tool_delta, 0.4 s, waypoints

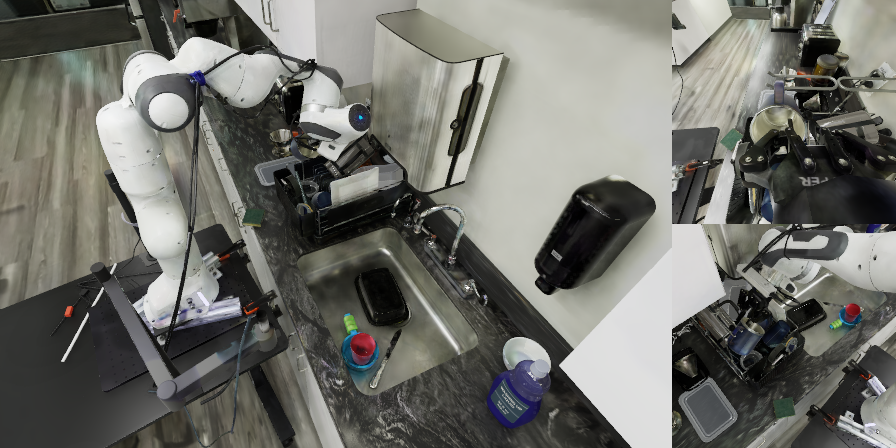R -56 727 1104, -34 66 67, 89 0 46, 34. Camera 1172, 0 71 70, 100 0 0

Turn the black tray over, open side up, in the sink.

R490500430500499497499
